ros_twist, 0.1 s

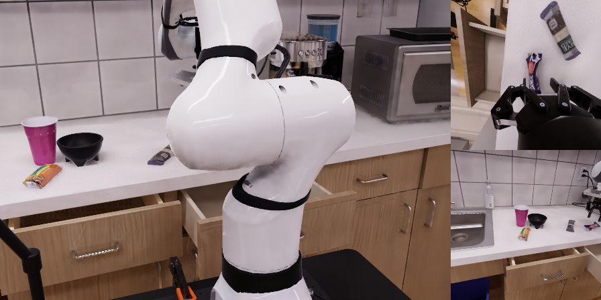R 661 -148 256, 0 -1 -100, 96 27 -1, 66. Camera -532 246 666, 88 -32 -35, -34 -94 0

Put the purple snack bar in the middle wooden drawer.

twist: {linear: {x: -0.009, y: -0.016, z: -0.100}, angular: {x: 0.02, y: 0.00, z: 0.24}}
gripper: {position: 0.066}
